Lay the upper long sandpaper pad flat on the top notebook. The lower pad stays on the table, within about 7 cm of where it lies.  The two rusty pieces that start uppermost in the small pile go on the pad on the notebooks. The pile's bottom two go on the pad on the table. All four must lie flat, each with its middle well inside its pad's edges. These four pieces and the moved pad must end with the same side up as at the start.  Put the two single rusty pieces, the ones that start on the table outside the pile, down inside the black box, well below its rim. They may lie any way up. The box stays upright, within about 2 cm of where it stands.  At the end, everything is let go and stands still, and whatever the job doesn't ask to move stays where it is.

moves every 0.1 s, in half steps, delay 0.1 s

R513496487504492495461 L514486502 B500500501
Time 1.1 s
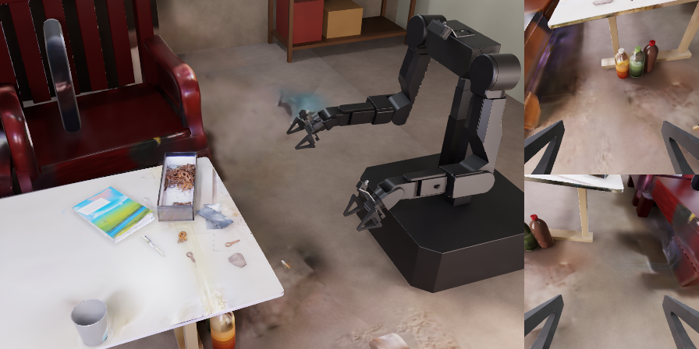C534 R535796743416550481470486594099e646775786 L578797613421552467471515594099e693775643

R523492476507484490461 L529470501
R536478461508476488474 L541458505
R543474459513472487494 L545452498
R546470456513470487500 L545450491
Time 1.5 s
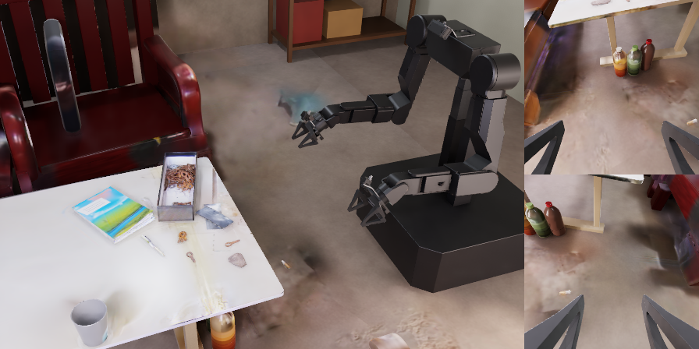C534 R541794736425560473456485589059e645775787 L584792616422554468471514595099e697775643

R549474453513468485500 L542448493
R546472454513468485500 L544450495
R544470455513468485500 L544450495
R536462453512468489500 L545452496
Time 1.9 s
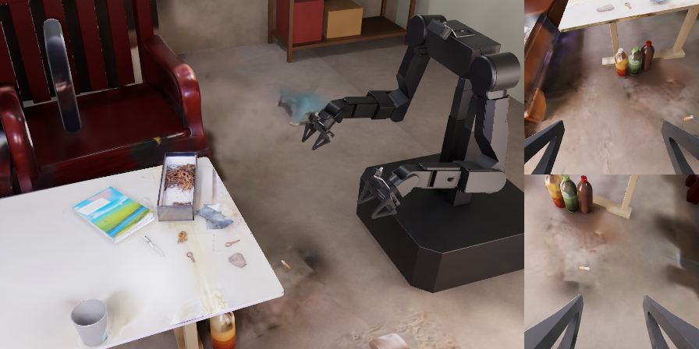C534 R553792727443574464436486575060e642773790 L591784616422553468471514595099e704775643

R535458450512468489500 L543450497
R537464451513470487500 L544450495
R537466451513470487500 L544450495
R537470449511468487500 L545450496
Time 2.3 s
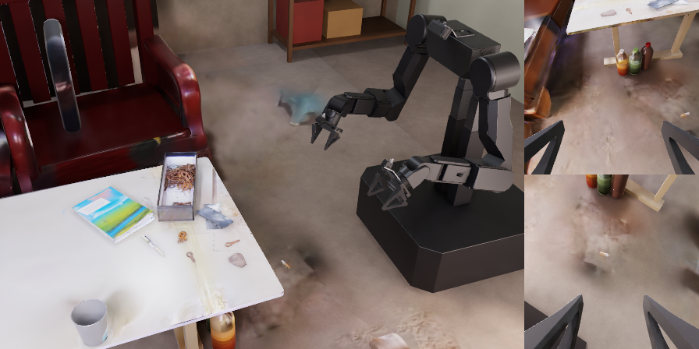C534 R563787718461583461420490559060e635772789 L599776617422553468471514595099e710774643

R538472447511468487500 L545452498
R539476450511470487500e439476495 L543450497
R541478444511468487500e432470497 L543450497
R540486454516466488477 L544450500
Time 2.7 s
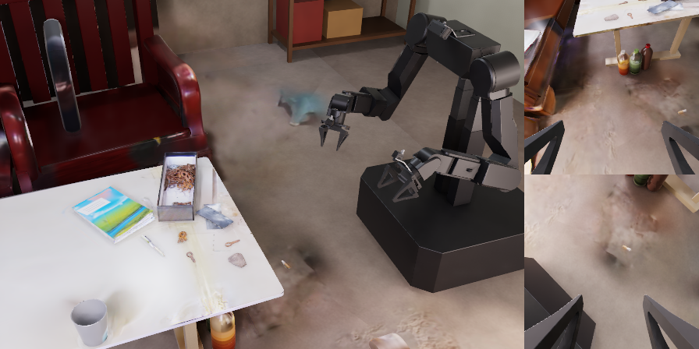C534 R573783707481590460408498539060e625768787 L606769617422553468471514595099e716772642

R534490459516470490477 L544452500
R534498460518468495486e398432516 L539456498
R529502474522464503500e400426510 L535460497
R528504473521464507500 L522474497
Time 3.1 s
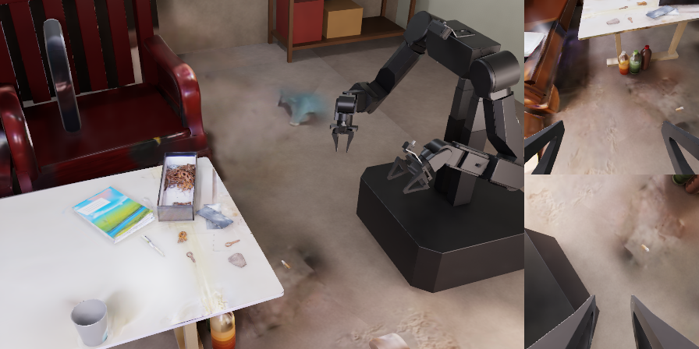C534 R581781698494594467401500517035e609758786 L613761618421553468471514595099e720770641

R532504466520466504500 L511486497
R537506464520466502500e421434464 L506496496
R531502464521464507500e422428454 L506498496
R528506465519464506500 L506498496
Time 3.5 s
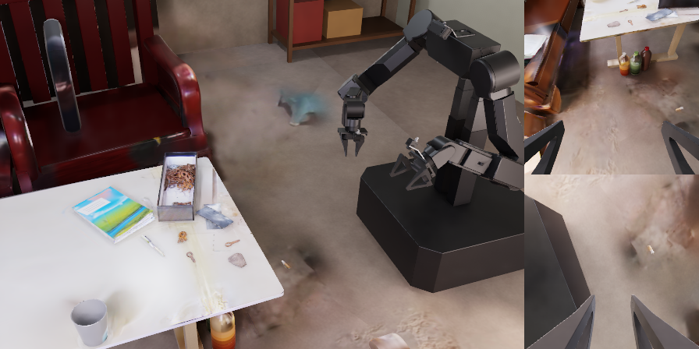C534 R589782691499597478400497492035e595747780 L614760618421552468471515595099e721770641

R533510462520466504500 L506498496
R537512457518468502500e452444426 L506498496
R524506464517470506500 L503498497
R511506478513480506500
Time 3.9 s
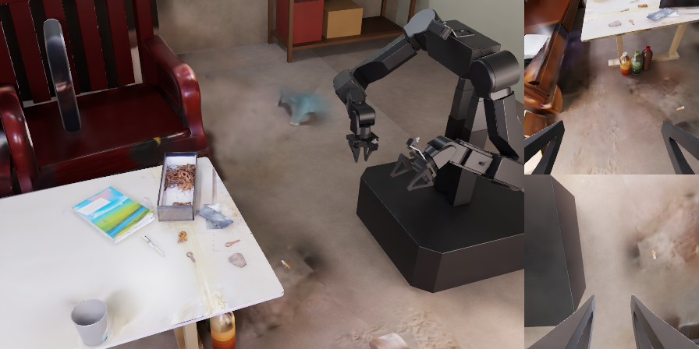C534 R597783683501599489405498469035e586738768 L615760618421553467471515595099e722770641

R514508482510484501500
R511506485510486501500e473452460
R504502482507488504500e470442457
R500500487506488506500
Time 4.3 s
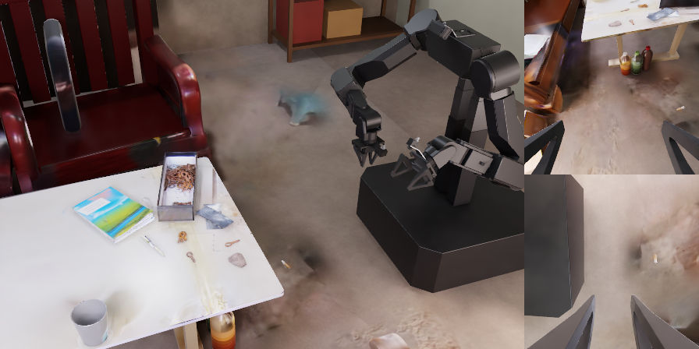C534 R601784680502600494409499459035e583732760 L615760618421553467471515594099e722770640

R504504493508490502500
R502506494506494502500e485462474
R501502492504494501500e480448470
R491498495506492506500
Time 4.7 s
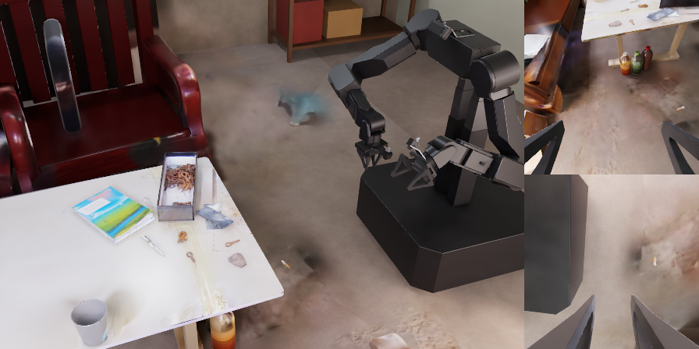C534 R603785678502600497411500454035e580726755 L615760618421553467471515594099e722770640

R499502491505492504500
R504504493504494501500e489460469
Re488460479
R482496503504498508500
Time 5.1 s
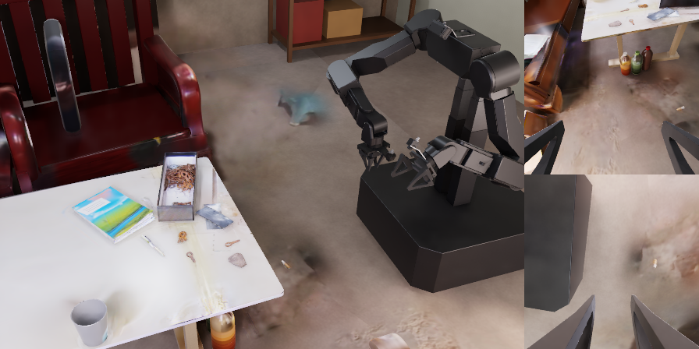C534 R604785677502600499413502451035e578721751 L615760618421553467471515594099e722770640

R492500499
R494500500
R494500498
R494500498
R496500499
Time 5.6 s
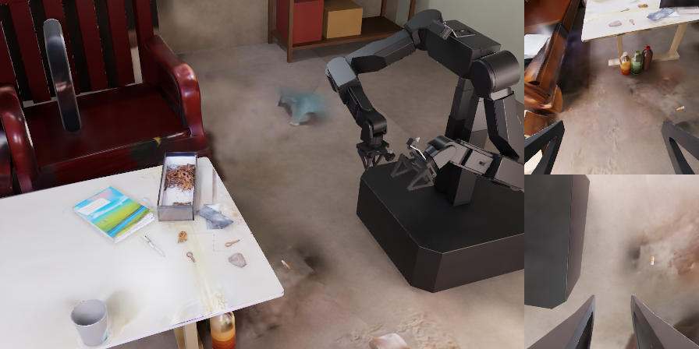C534 R604785677502600500413501451035e577718750 L615760618421553467471515594099e722770640

hold
B505502500
B510503500
B514504500
B518505500
B520506500
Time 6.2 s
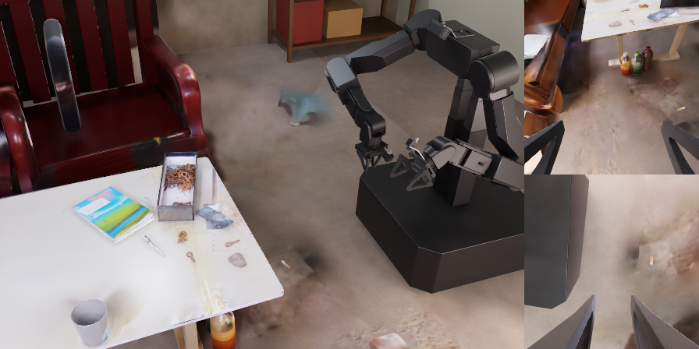C534 R602785676501600500413501451035e576718748 L613760617421553467471515594099e720770639

B520506500
B520506500
B520506500
B520506500
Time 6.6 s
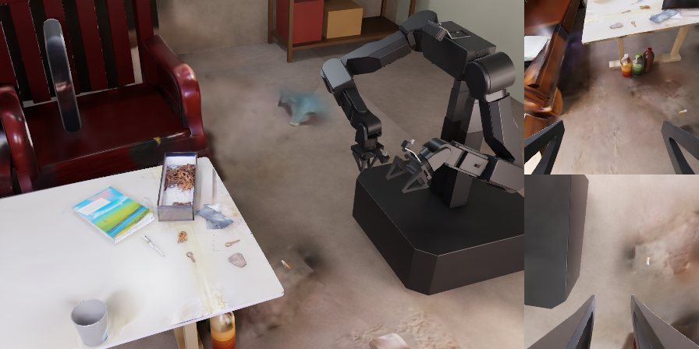C534 R597785673501600499413501451035e572718746 L609760614421553467471515594099e716770637

B520506500
B520507500
B520507500
B520507500
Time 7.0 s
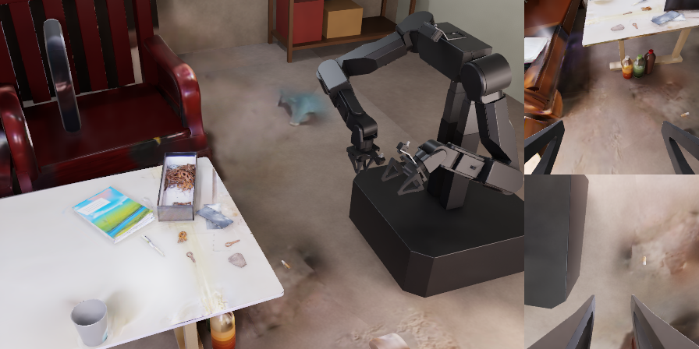C534 R593785670501600500413501451035e567718743 L605760611421553467471515594099e712770634

B520506500
B520506500
B519506500
B519506500
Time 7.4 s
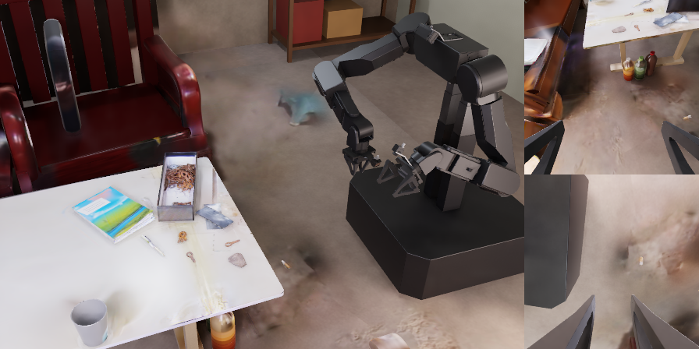C534 R589785667501600500413501451035e563718740 L601760608421553467471515594099e708770631

B519506500
B520506500
B520506500
B520506500
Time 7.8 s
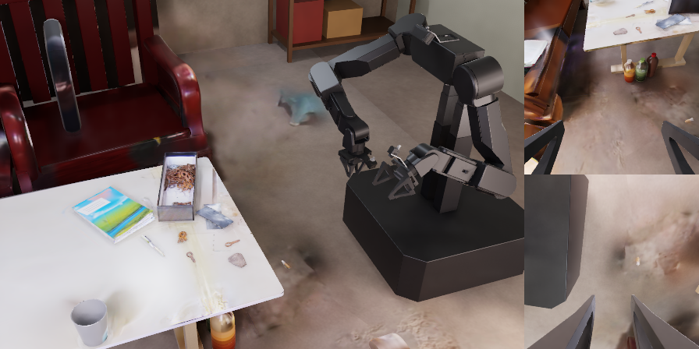C534 R585785665501600500413501451035e559718737 L597760606421553467471515594099e704770628

B520506500
B520506500
B520506500
B520506500
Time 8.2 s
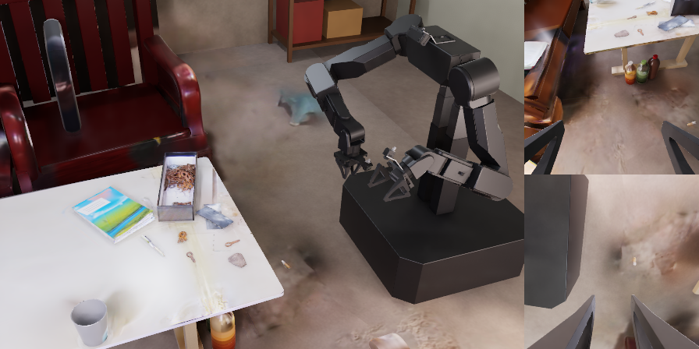C534 R581785662501600500413501451035e555718735 L593760603421553467471515594099e700770626

B520507500
B520507500
B520507500
B520506500
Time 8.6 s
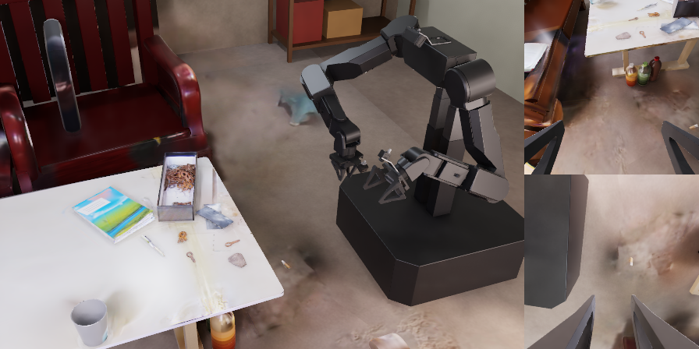C534 R577785659501600500413501451035e551718732 L588760600421553467471515594099e696770623

B520506500
B520506500
B520506500
B520506500
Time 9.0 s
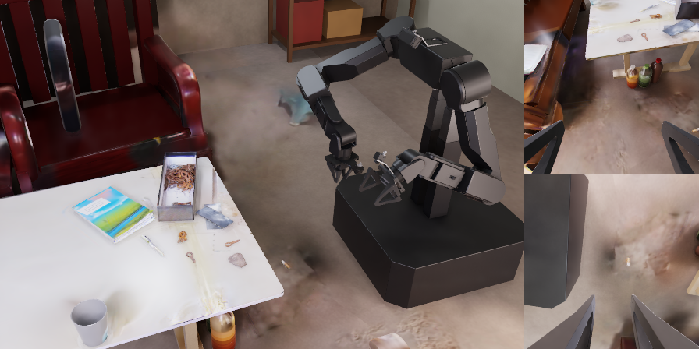C534 R573785656501600500413501451035e547718729 L584760597421553467471515594099e691770620

B520506500
B519506500
B519506500
B519506500
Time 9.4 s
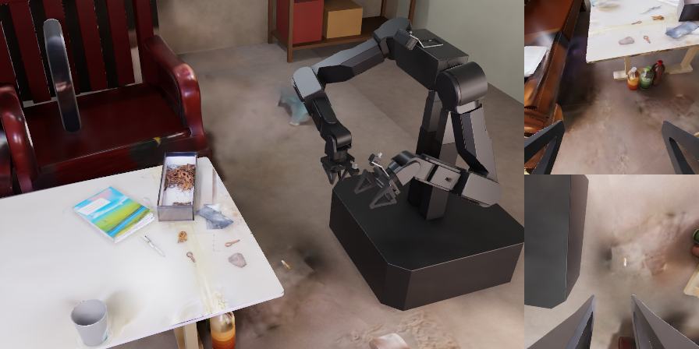C534 R569785654501600500413501451035e543718726 L580760595421553467471515594099e687770617

B520506500
B520506500
B520506500
B520507500
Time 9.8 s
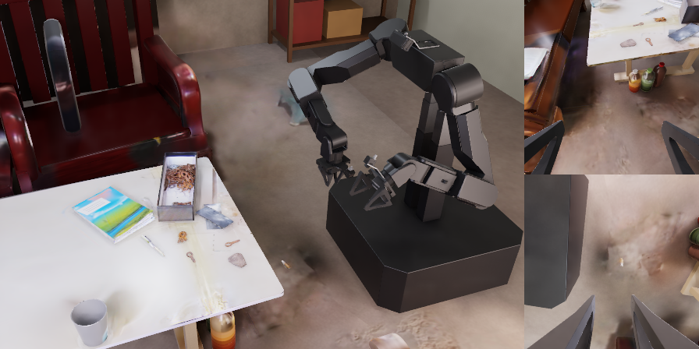C534 R565785651501600500413501451035e539718724 L576760592421553467471515594099e683770614

B520507500
B520507500
B520506500
B520506500
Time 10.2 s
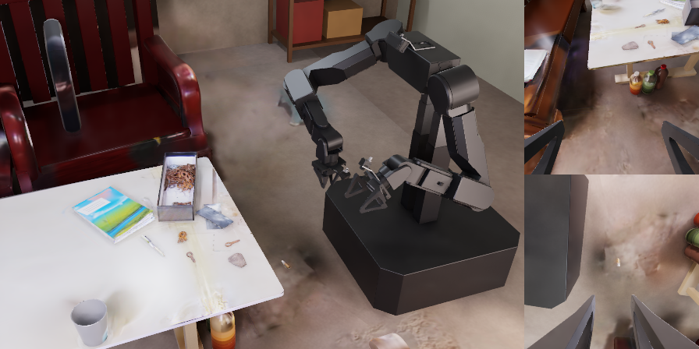C534 R561785648501600500413501451035e535718721 L572760589421553467471515594099e679770612

B520506500
B520506500
B520506500
B520506500
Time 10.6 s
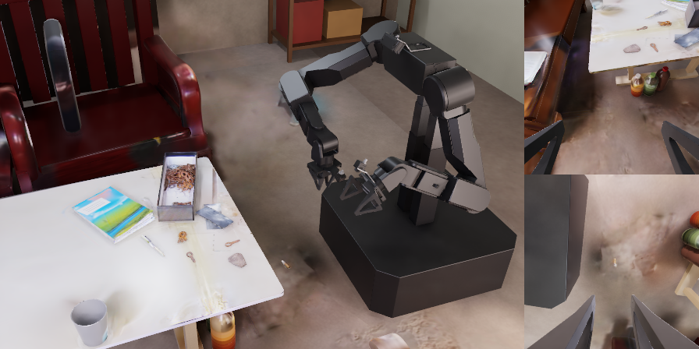C534 R557785645501600500413501451035e531718718 L568760586421553467471515594099e675770609

B520506500
B520506500
B520506500
B520506500
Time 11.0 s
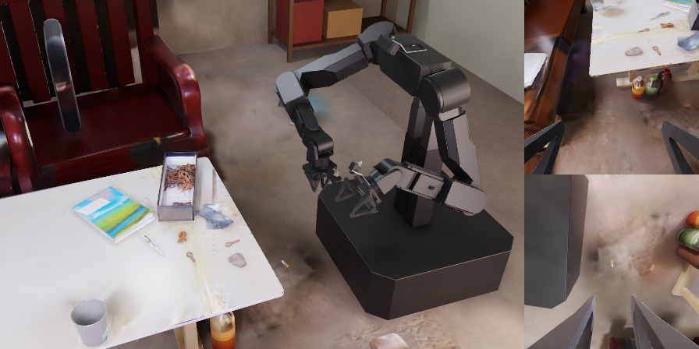C534 R552785643501600500413501451035e527718715 L564760584421553467471515594099e671770606

B519506500
B519507500
B519507500
B520507500
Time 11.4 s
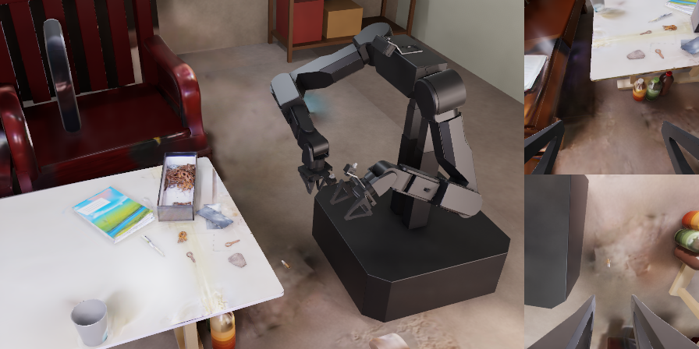C534 R548785640501600500413501451035e523718712 L560760581421553467471515594099e667770603

B520506500
B520506500
B520506500
B520506500
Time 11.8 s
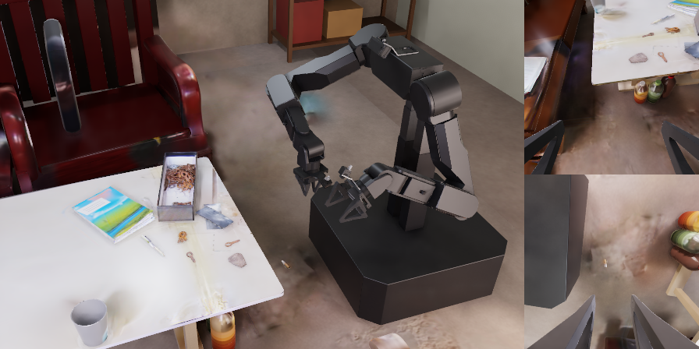C534 R544785637501600500413501451035e519718710 L556760578421553467471515594099e663770601

B520506500
B520506500
B520506500
B520506500
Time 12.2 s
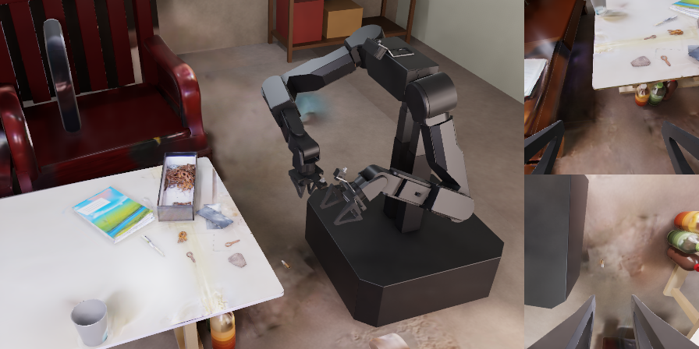C534 R540785634501600500413501451035e514718707 L552760575421553467471515594099e659770598

B520506500
B520506500
B520506500
B520507500
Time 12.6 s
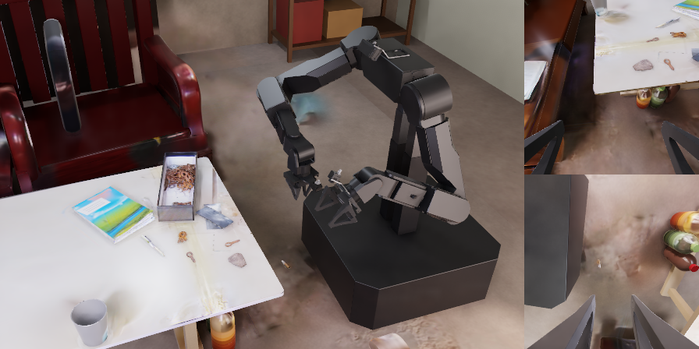C534 R536785632501600500413501451035e510718704 L548760572421553467471515594099e655770595

B520507500
B520507500
B520506500
B519506500
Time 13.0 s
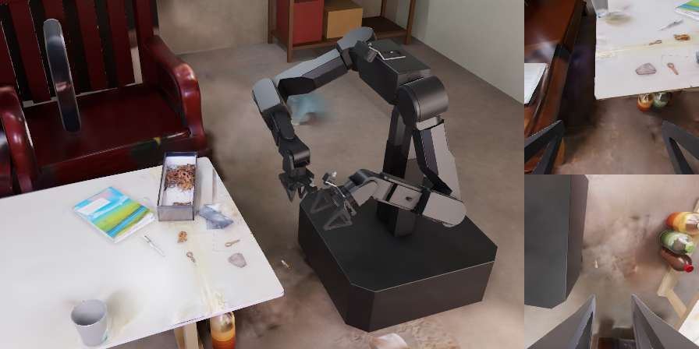C534 R532785629501600500413501451035e506718701 L543760570421553467471515594099e651770592

B519506500
B519506500
B520506500
B520506500
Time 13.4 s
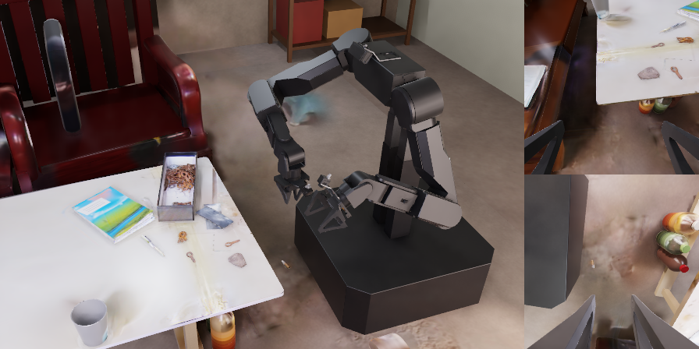C534 R528785626501600500413501451035e502718699 L540760567421553467471515594099e647770590

B520506500
B520506500
B520506500
B520506500
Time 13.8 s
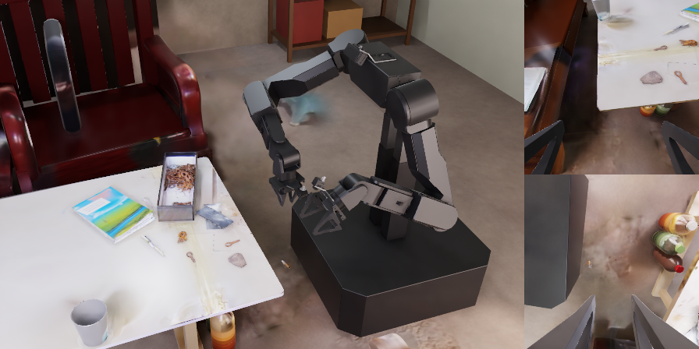C534 R524785623501600500413501451035e498718696 L535760564421553467471515594099e643770587

B520506500
B520506500
B520507500
B520507500
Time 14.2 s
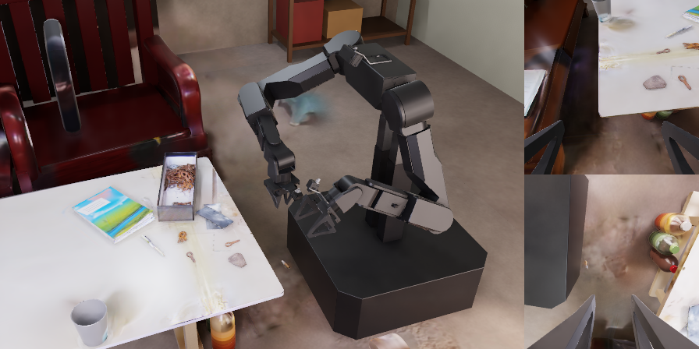C534 R520785620501600500413501451035e494718693 L531760561421553467471515594099e638770584

B520507500
B520506500
B520506500
B520506500
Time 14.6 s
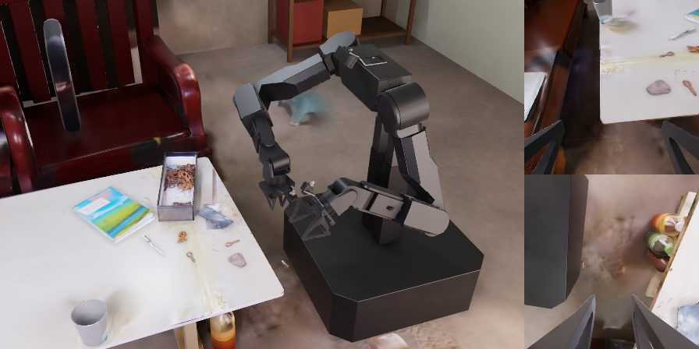C534 R516785618501600500413501451035e490718690 L527760559421553467471515594099e634770581

B520506500
B520506500
B519506500
B519506500
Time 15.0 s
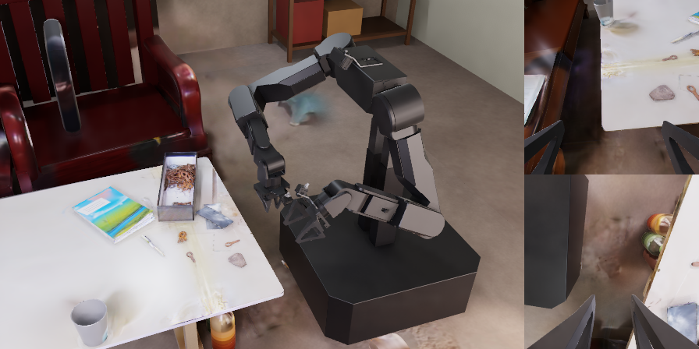C534 R512785615501600500413501451035e486718688 L523760556421553467471515594099e630770578

B519506500
B520506500
B520506500
B520506500
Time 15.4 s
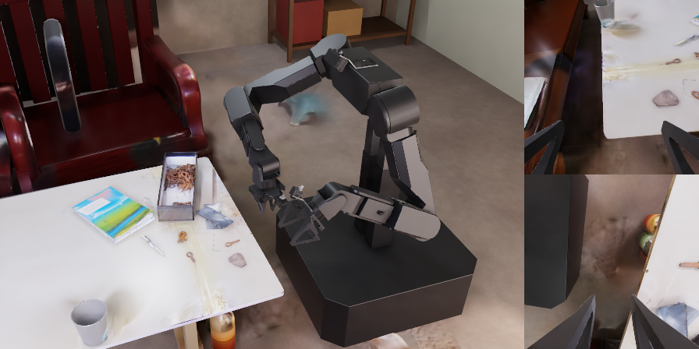C534 R508785612501600500413501451035e482718685 L519760553421553467471515594099e626770576

B520507500
B520507500
B520507500
B520506500
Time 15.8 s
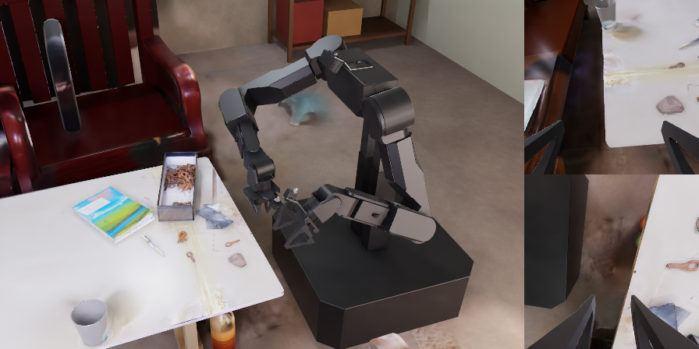C534 R504785609501600500413501451035e478718682 L515760550421553467471515594099e622770573

B520506500
B520506500
B520506500
B520506500
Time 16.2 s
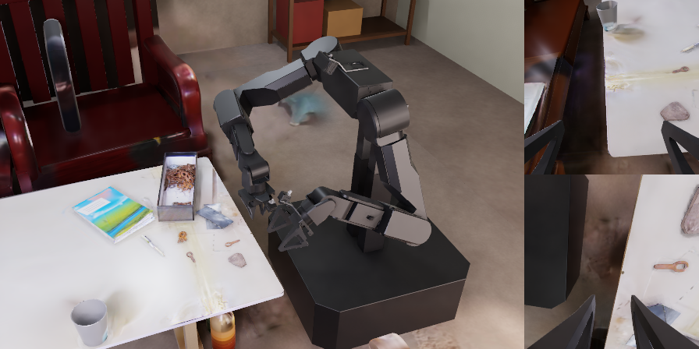C534 R499785607501600500413501451035e474718679 L511760548421553467471515594099e618770570

B520506500
B520506500
B520506500
B520506500
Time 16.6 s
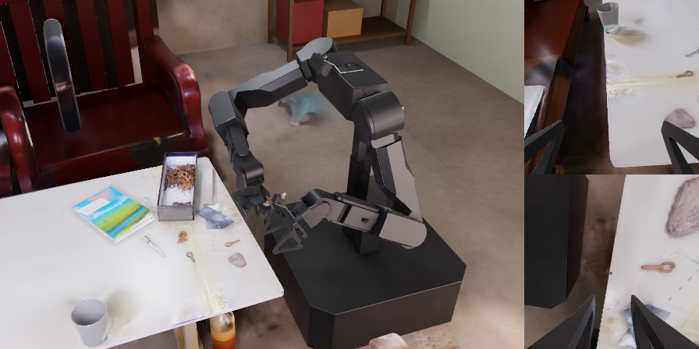C534 R495785604501600500413501451035e469718677 L507760545421553467471515594099e614770567

B519506500
B519506500
B519507500
B520507500
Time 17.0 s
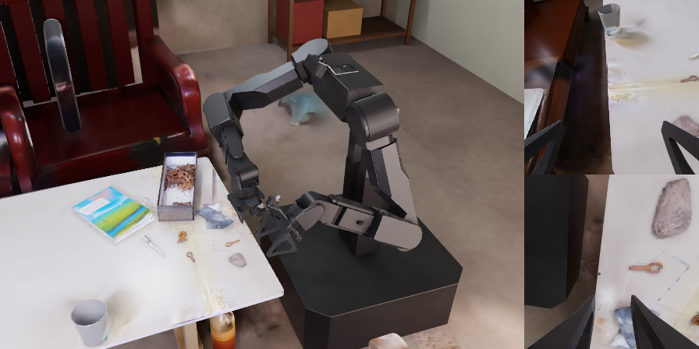C534 R491785601501600500413501451035e465718674 L503760542421553467471515594099e610770565

B520507500
B520506500
B520506500
B520506500
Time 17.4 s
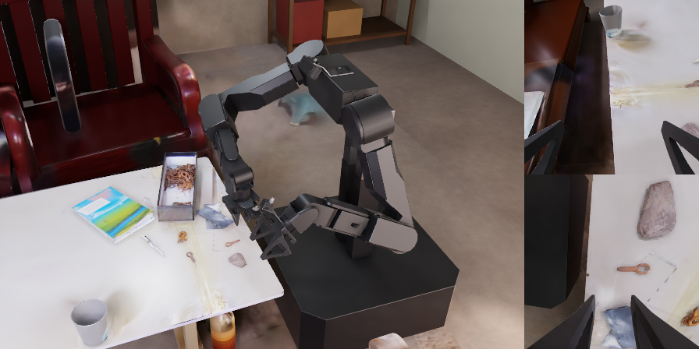C534 R487785598501600500413501451035e461718671 L499760539421553467471515594099e606770562

B520506500
B520506500
B520506500
B520506500
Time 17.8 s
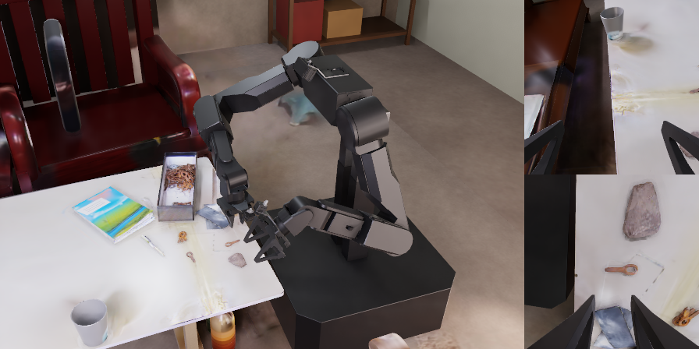C534 R483785596501600500413501451035e457718668 L495760536421553467471515594099e602770559

B520506500
B520506500
B520506500
B520506500
